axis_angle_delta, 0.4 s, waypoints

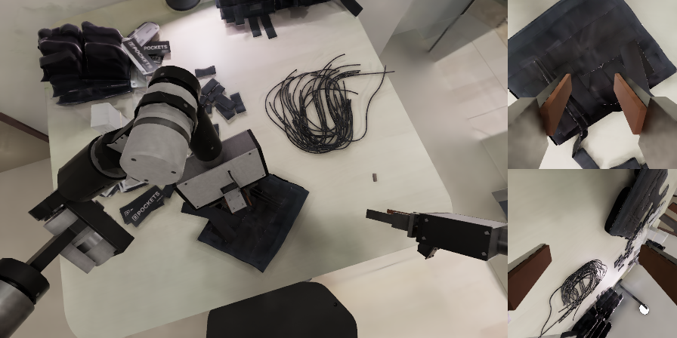R 376 -170 110, 27 69 -67, -11 72 69, 73. L 390 104 100, -29 -16 -94, -46 89 -1, 36. Camera 313 42 640, 27 7 -96, 4 -100 -6

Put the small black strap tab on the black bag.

right position: 0.0 0.0 0.0; gripper: 7.4
left position: 2.1 3.4 2.8; rotation: -0.63 -0.64 0.44 0.1; gripper: 3.7
